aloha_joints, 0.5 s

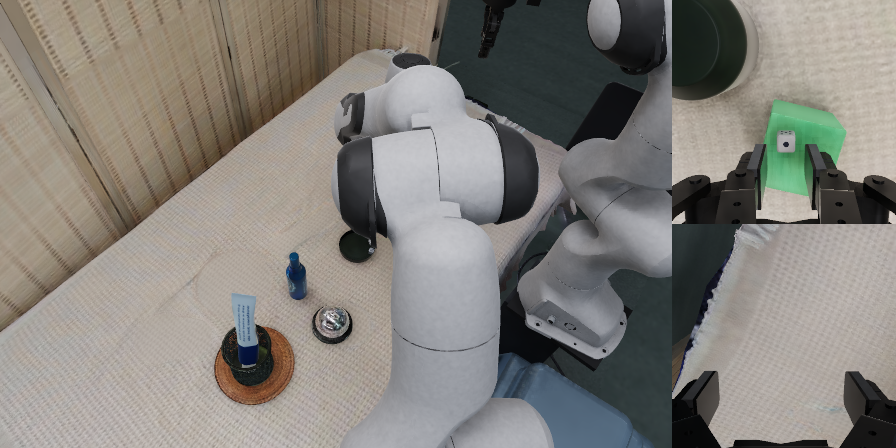R joints -115 -9 78 -124 10 122 64, 437 -551 266, 1 1 -100, -48 88 0, 72. L joints -38 33 -11 -106 9 138 85, 426 -229 76, 0 0 -100, 7 100 0, 23. Camera 24 422 986, 38 -42 -83, -74 -67 1
[-0.657, 0.567, -0.199, -1.853, 0.156, 2.401, 1.486, 0.28, -1.999, -0.151, 1.362, -2.161, 0.182, 2.122, 1.117, 0.85]

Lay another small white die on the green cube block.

[-0.642, 0.478, -0.200, -1.909, 0.130, 2.371, 1.453, 0.59, -1.999, -0.151, 1.362, -2.161, 0.182, 2.122, 1.117, 0.85]
